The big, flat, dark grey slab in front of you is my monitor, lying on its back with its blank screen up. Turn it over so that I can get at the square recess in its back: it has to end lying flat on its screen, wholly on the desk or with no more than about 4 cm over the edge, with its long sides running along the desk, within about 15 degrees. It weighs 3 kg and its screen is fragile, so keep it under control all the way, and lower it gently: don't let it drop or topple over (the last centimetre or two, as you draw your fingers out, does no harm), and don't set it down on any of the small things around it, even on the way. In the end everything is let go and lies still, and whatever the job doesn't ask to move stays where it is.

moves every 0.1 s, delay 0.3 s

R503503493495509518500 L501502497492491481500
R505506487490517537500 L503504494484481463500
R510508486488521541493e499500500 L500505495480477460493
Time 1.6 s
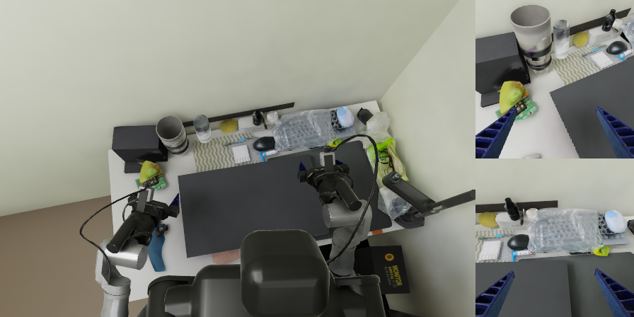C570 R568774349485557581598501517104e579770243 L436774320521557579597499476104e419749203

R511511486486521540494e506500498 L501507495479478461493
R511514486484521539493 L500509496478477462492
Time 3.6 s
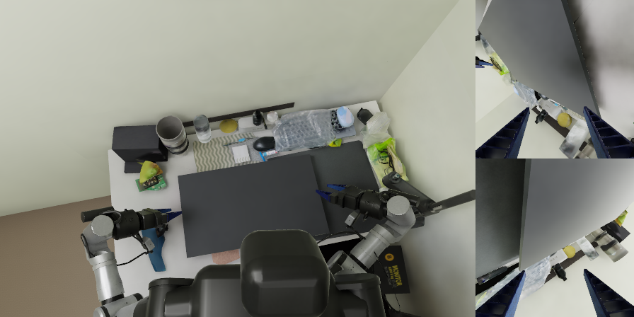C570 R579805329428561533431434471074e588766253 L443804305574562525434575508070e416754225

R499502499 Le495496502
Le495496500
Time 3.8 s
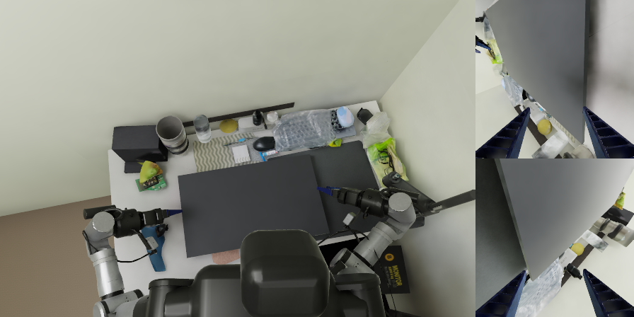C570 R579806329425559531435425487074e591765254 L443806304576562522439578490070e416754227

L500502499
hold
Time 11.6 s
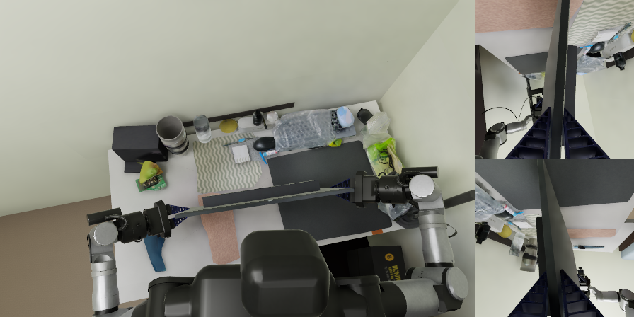C570 R581780321426565516492516402017e632733247 L459781302579551534470483594016e414750215

R500500503 L497502502
R500500503 L497502502
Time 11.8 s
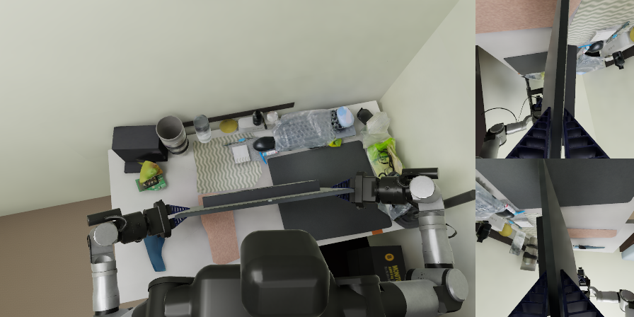C570 R581780321426565516492516402017e632733247 L458781302579551534470483594016e414750215

R501499503 L498501501
R501499502 L498501501
R501500502 L498501501
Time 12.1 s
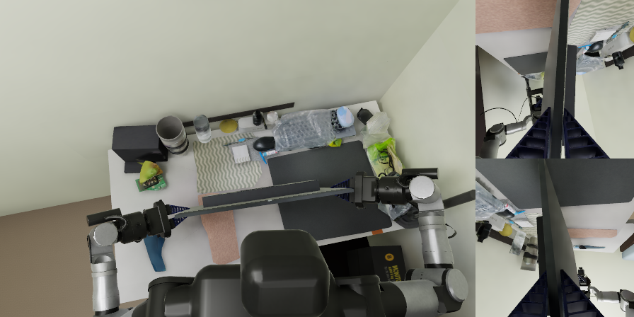C570 R581780322426565517492516402017e632733247 L458781303579551535470483594016e414750215

R501500502 L498501501
R501500502 L498501501
R501500502 L498501501
R501500502 L498501501
R501500502 L498501501
R501500502 L498501501
R501500502 L498501501
R499504517507500500490 L496505516507499501490
R498508533514500500490 L494509531513499502490
R498515537516500500490 L495514535515499503490
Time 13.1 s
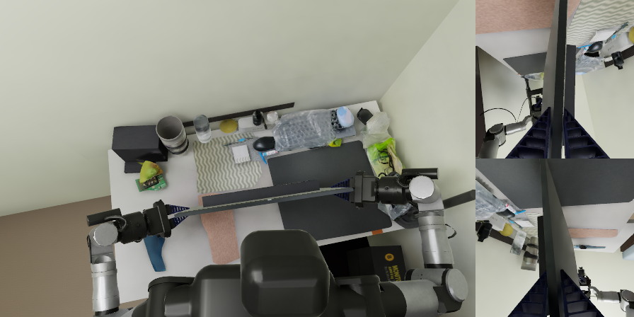C570 R581780322426565517492516402017e632734247 L458781303579551535470483594016e414750216

R499521534517500499490 L496517532516500503490
R500526523517498497490 L497522522516503505490
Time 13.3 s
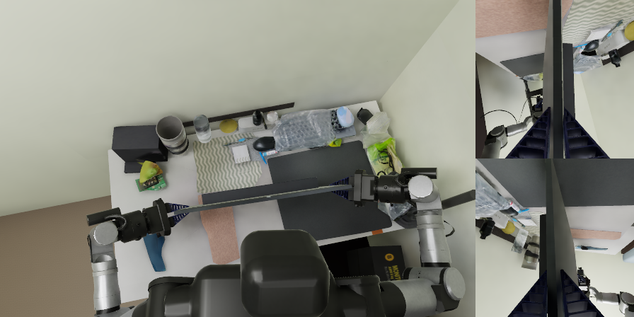C570 R580781328425562523493526404017e630736249 L457783308578549540470473592016e416752218

R501527514517496495490 L497523514515504507490
R502525502516494494490 L499523501514506509490
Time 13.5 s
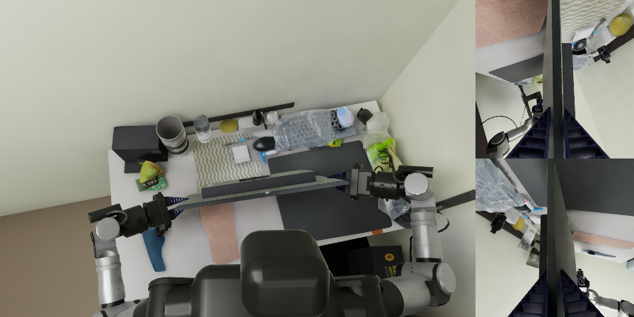C570 R579786334425559530493538408017e627740251 L456787315576546545472461588016e418755222

R505525494515494492490 L501520492514507510490
R500500500500500500490 L500500500500500500490
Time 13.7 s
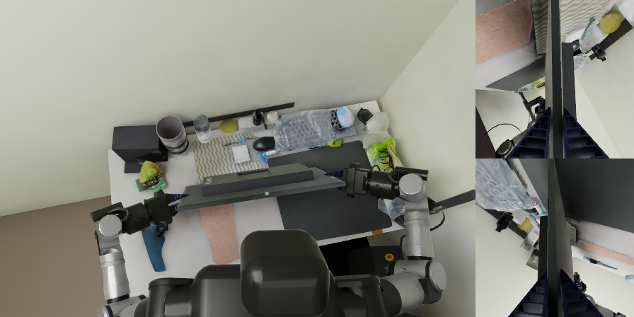C570 R578791337425556534498551414016e625743252 L455792318575545548477450583015e420757223

R500500500500500500490 L500500500500500500490
R500495507513494495490 L502499500506503503490
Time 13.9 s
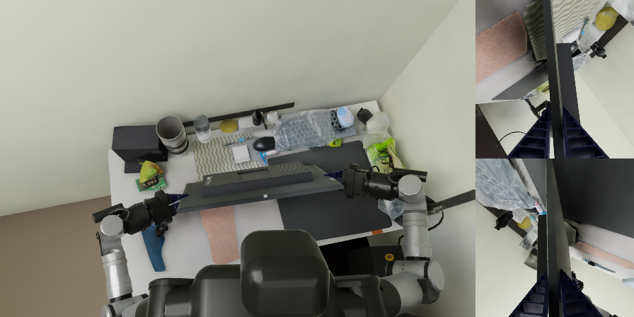C570 R579792337425555537504560420016e624744251 L455794317575544549486438578015e421758223

R500501502503499499490 L502502498
R499497502
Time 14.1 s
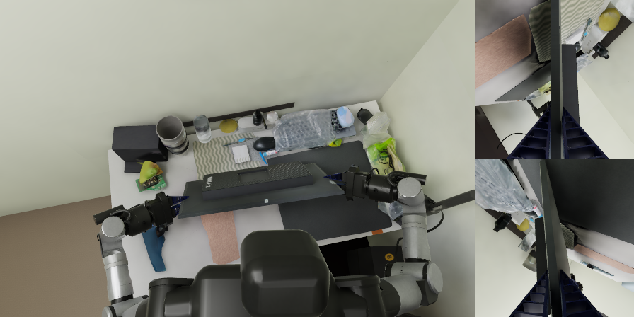C570 R579791337425555536503557418015e623745251 L455794317575545549485440578015e421758223

R499497502
R499497502
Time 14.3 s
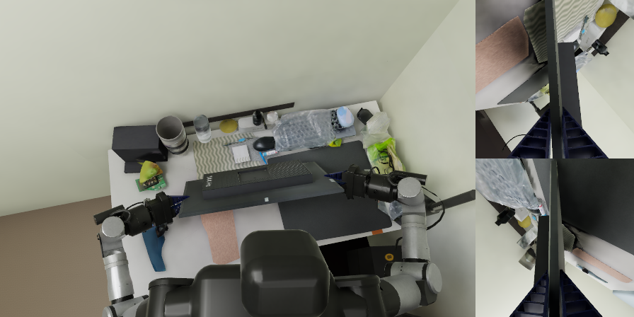C570 R580792337425556537504559419015e623745251 L455794317575545549486439578014e421758223

R499500497503499498490 L502503495502501502490
R500504492506497497490 L502506491504502504490
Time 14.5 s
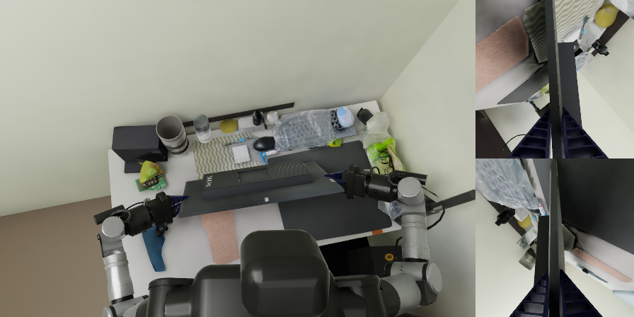C570 R580792337425556537504559419015e623745250 L455794317575545549486439578014e421758222

R501508488508496495490 L503508489505503505490
R500509489509496495490 L502510488505503506490
R500511487511494494490 L502513485507505508490
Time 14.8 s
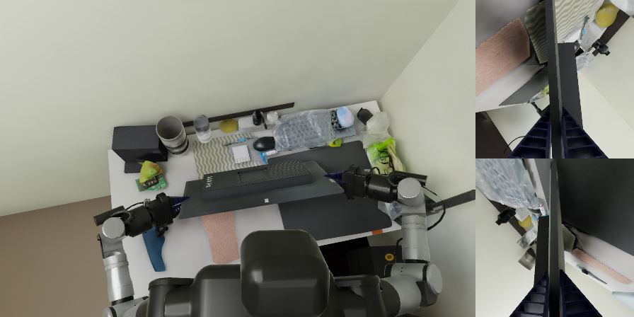C570 R580793335426556538507562422015e623745248 L455795315574546550488436576014e422758221

R501514484512492492490 L503516482509507510490
R501516484513492491490 L503517482509507511495
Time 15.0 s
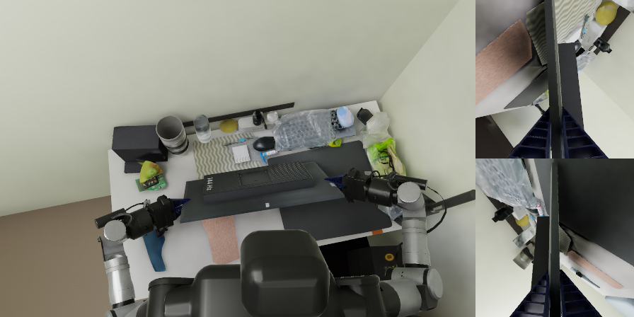C570 R580795333427555540511567427014e623746245 L456796314573546551492432573015e423758219

R500517483512491491490 L503519482508507511494
R500518484510490491494 L503519483507509511500
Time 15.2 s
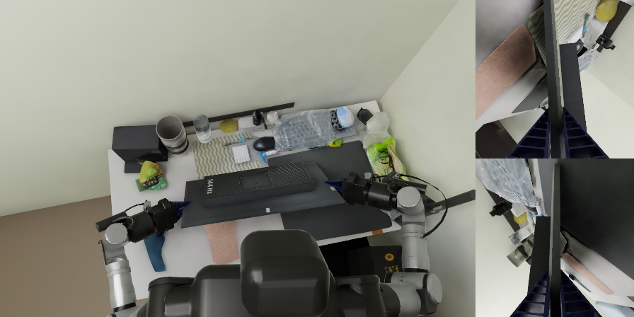C570 R581797331427555541518573435015e623747242 L456799311572548551501426568017e424758216

R500518484510490491493 L502519485507510512494
R500518485510491491500 L502518486506511513500
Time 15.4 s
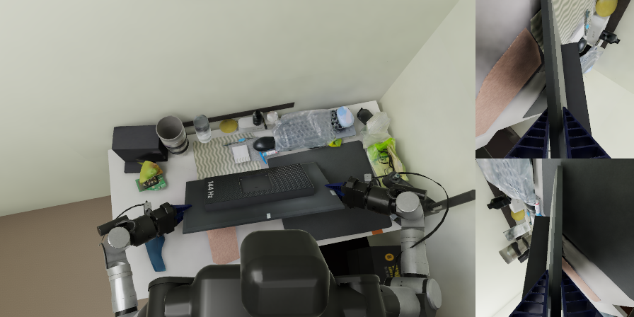C570 R581800328428555543527578444017e622748239 L456802308570550551510422562019e425758214

R500518486509491491500 L502518486505511512500
R499518487509490491504 L503518487505513512504
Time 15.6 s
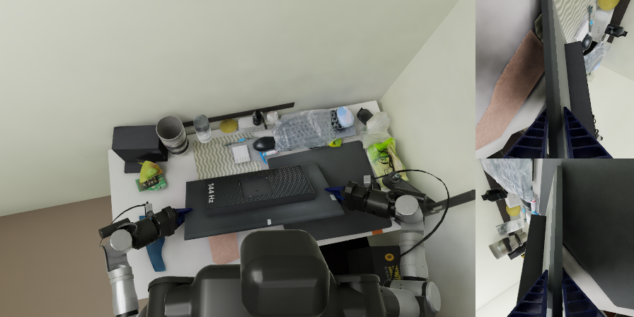C570 R582803325429556542535581453019e622749237 L457805306569553549521420556022e426758212

R498518487509490491500 L504519487505513512500
R496520487508489492505 L505519488504513510508
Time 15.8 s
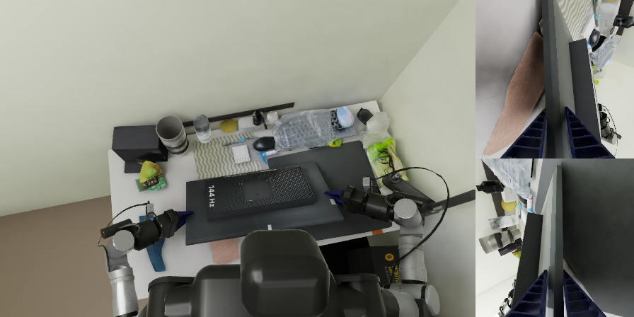C570 R583806323430557542543581461021e621749236 L457808304568557547533420551025e425758212

R494521488509489493500 L506519489504513509507
R493524487508489493506 L507523489504514510510
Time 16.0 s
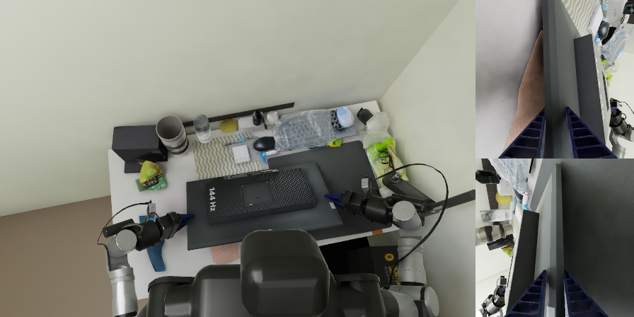C570 R584810321431559542551581470025e621750234 L457812301566562542545422544028e424757212

R492525487508488493500 L508524490503515509506
R492522488506490495500 L507520492502512506506
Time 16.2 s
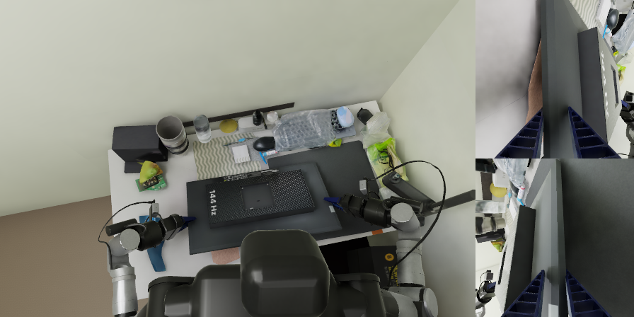C570 R584814319432560541558579481030e620751234 L458815299565565538554424537035e424757212

R492516492504493497500 L506515494501509504500
R492513495502496499504 L505512496500505502500
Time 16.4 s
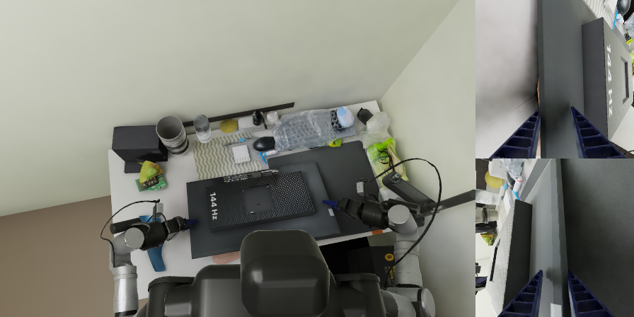C570 R584819317432561540564576492035e619752233 L458820297564569533563428529043e423757214

R492513496 L504511498
R493512497 L503511499
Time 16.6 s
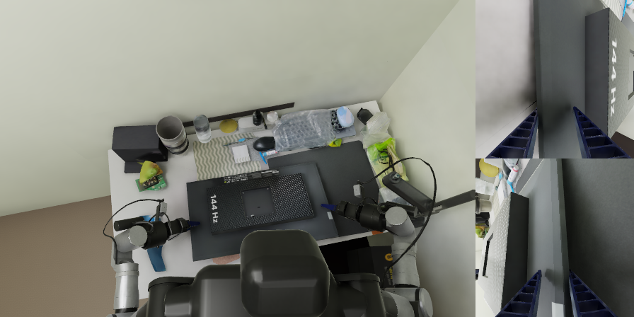C570 R584822316432562539566575497035e618753233 L459823296564571530567430524046e423757215

R493511497 L503511499
R494509497 L503509499
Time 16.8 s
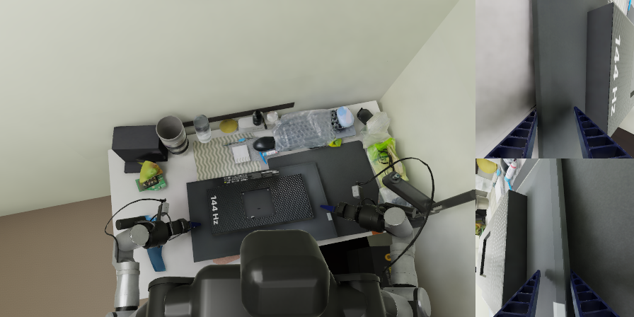C570 R584824316432562540566575498041e617753234 L459825296563571530568430523047e423758216

R493508497 L503508499
R493504497 L504504499
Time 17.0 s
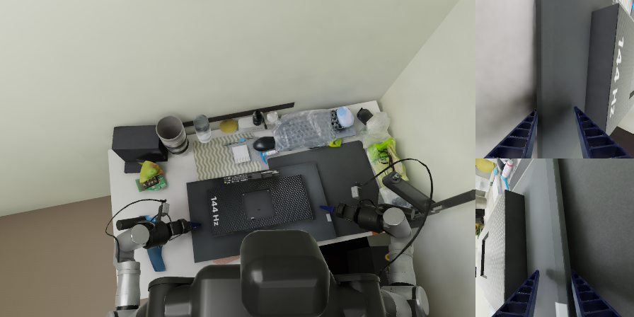C570 R584826316432562540567575497041e616754235 L459827296564571529568430523047e423758217

R492504496 L504503498
R492504495 L504503497
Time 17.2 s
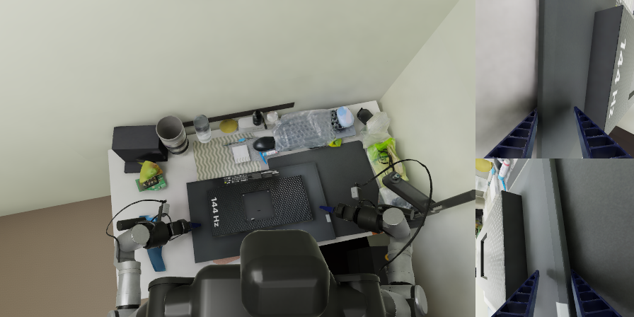C570 R584827316432562540566575498041e616754235 L458828296564571530568430523047e424758217

R492504495 L504503498
R492504495 L504503498
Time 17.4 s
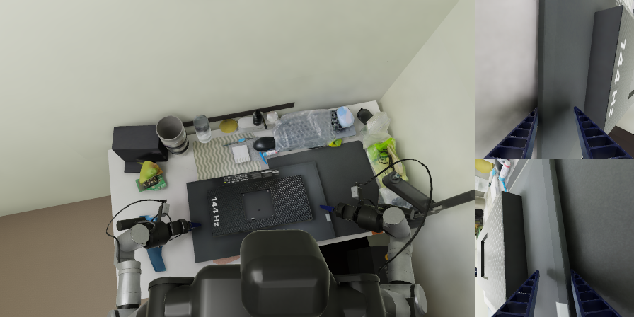C570 R584827316432562540566575498041e616754236 L458828296564571530568430523047e424758217

R492504495 L504503497
R492504495 L504503497
R492504495 L504503497
R492504495 L504503497
R492504495 L504503497
R492504495 L504503497
R492504495 L504503497
R492504495 L504503497
R494504495 L502503497
R496504495 L500503497
R500504495 L497503497
R503504496 L493503496
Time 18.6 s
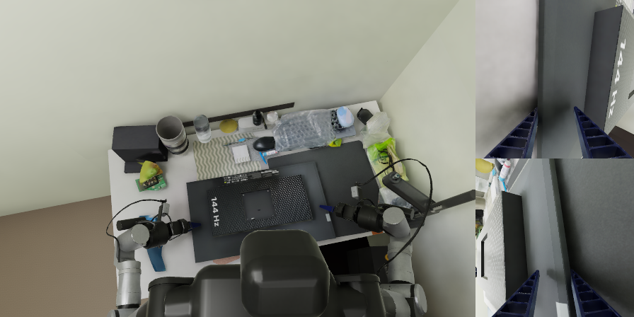C570 R584827317432561540566575498041e616754236 L458828296564571530568430523047e424758217

R507504496 L489503496
R510504497 L488503495
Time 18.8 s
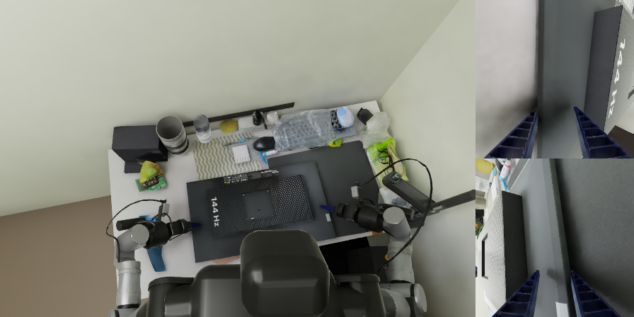C570 R584827317431561540566575498040e616754237 L458828296564571530567429522047e424758217

R511503496 L488502494
R511502495 L488503493
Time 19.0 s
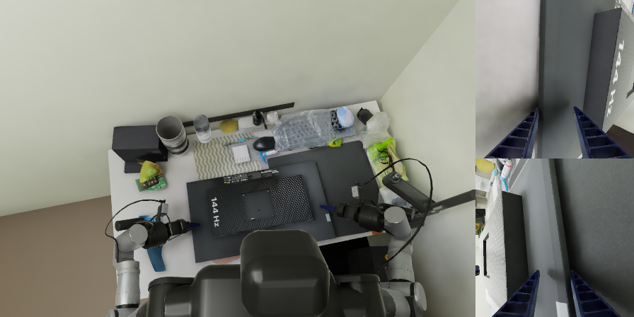C570 R585827317431560539565576499040e616754238 L456828296564571530567429522046e423758217

R510496492498499499505 L489496492498500501507
R508488491498499499505 L491488491498500501507
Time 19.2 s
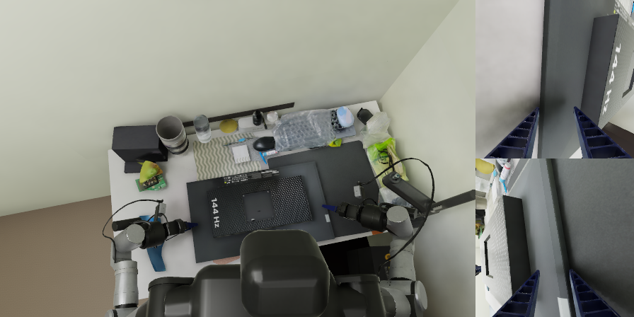C570 R587827317431560540565576499040e617754239 L454828296564570530567429522046e422757218

R505476489498499499516 L494475491498501501517
R503468488498499499514 L497467492498501501514
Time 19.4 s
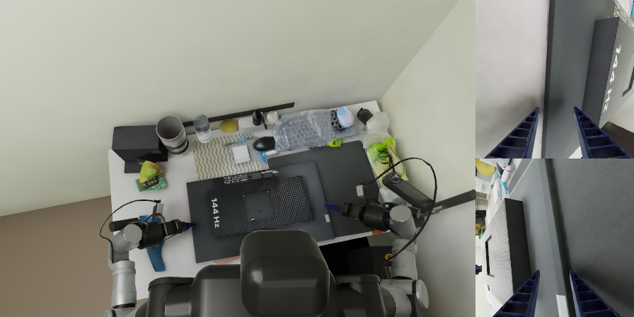C570 R590825317431560540565576499041e618752239 L452826296564570531567429522048e421757217

R501464489499498498521 L499464494499501501521
R499464490499498498515 L500464493499501501515
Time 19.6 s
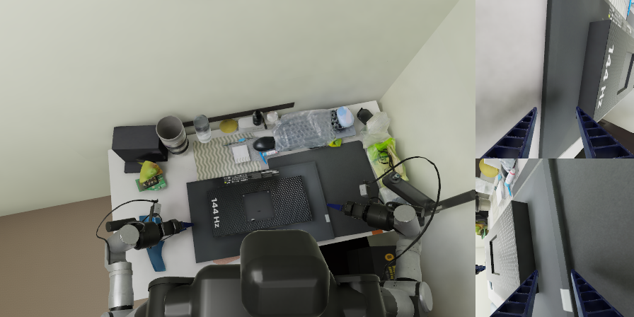C570 R591819317431560539565576498050e620750236 L452821295564570530567429523058e419755215

R499482492499499499508e502496490 L499481494499501501508
R500500493e497502496 L498498495
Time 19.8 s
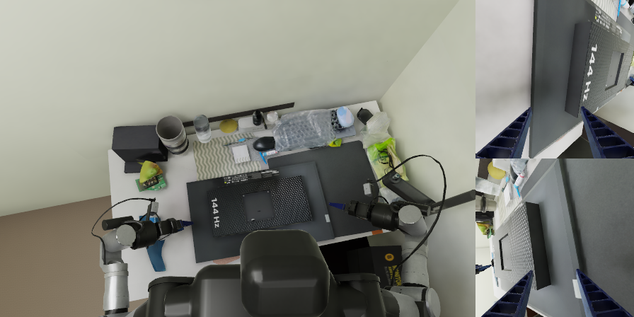C570 R591811316431561539565576498064e623747233 L452812295565570530566429523072e417752214

R499507493 L498505494
R500506494 L498505494
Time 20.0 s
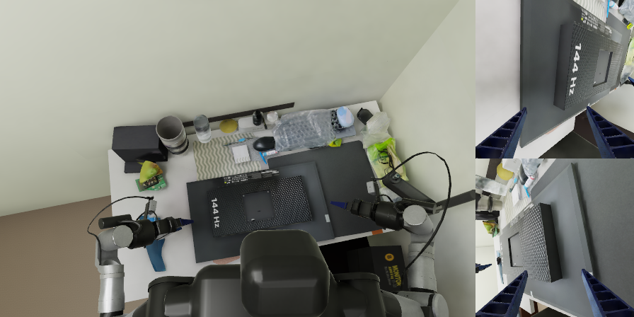C570 R591804315431561539566575499071e624746231 L452806295565570531567429522079e416751213

R501506495 L498505494
R501506495 L498505494
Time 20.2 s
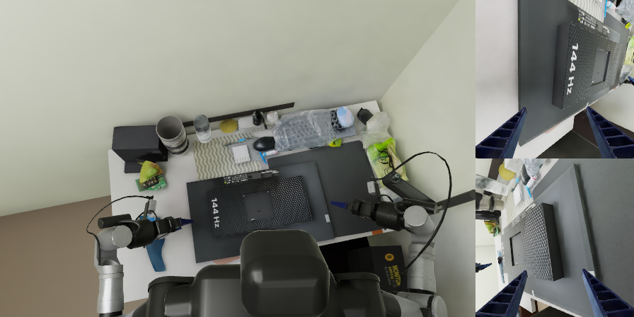C570 R591804315431561539565576499071e624746230 L452806295565570530567429522079e416751213

R500505495 L498504496
R500503497 L499503498
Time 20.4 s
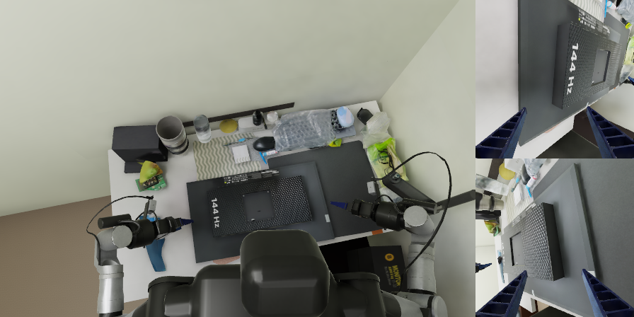C570 R591805315431561539566575499071e624746230 L452806295565570530567429522079e416750213

R500501498 L500502499
R500501499
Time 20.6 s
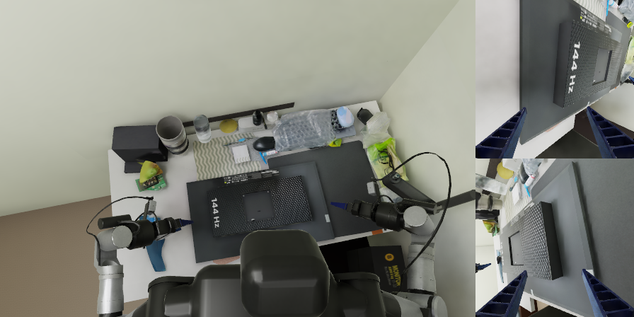C570 R591806314431561538566575498071e624746230 L452807294564571530567429523079e416750212

hold
hold
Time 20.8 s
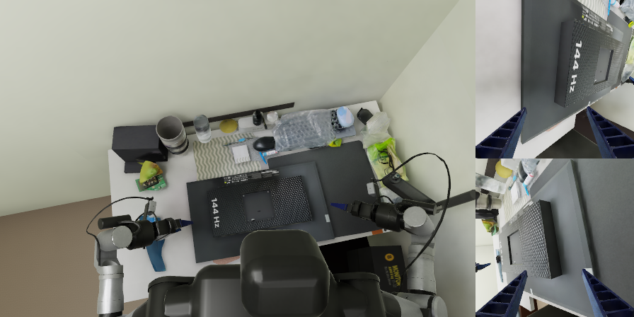C570 R591806314431562538566575498071e624746230 L452807294564571529567430523079e416750212

hold
hold
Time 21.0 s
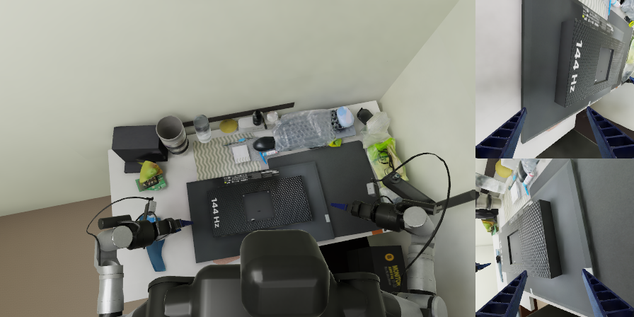C570 R591806313431562538566575498071e624746230 L452807294564571529567430523079e416750212

hold
hold
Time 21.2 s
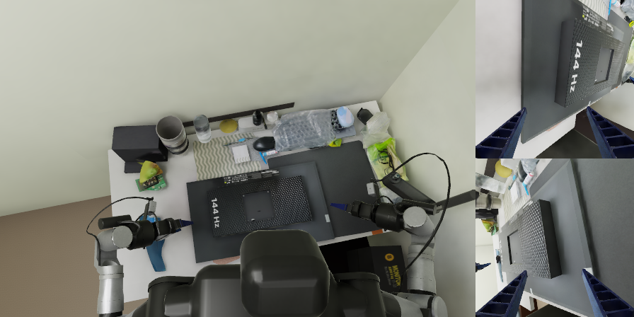C570 R591806313431562538566575498071e624746230 L452807294564571529567430523079e416750212

hold
hold
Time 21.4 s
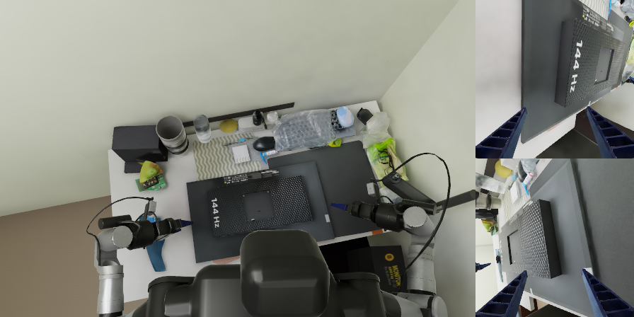C570 R591806313431562538566575498071e624746230 L452807294564571529567430523079e416750212

hold
hold
